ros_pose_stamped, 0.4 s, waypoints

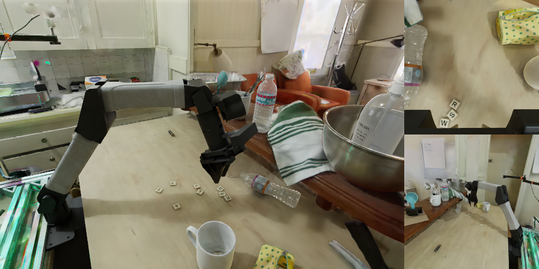R 424 -226 107, 19 -45 -87, -92 -39 0, 34. Camera 125 -590 488, 48 74 -47, 85 -53 3
pose: {position: {x: 0.4237, y: -0.2261, z: 0.1066}, orientation: {x: 0.806, y: -0.536, z: 0.211, w: 0.137}}
gripper: {position: 0.0342}

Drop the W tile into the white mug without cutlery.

pose: {position: {x: 0.4600, y: -0.1827, z: 0.0548}, orientation: {x: 0.757, y: -0.606, z: 0.192, w: 0.152}}
gripper: {position: 0.0336}
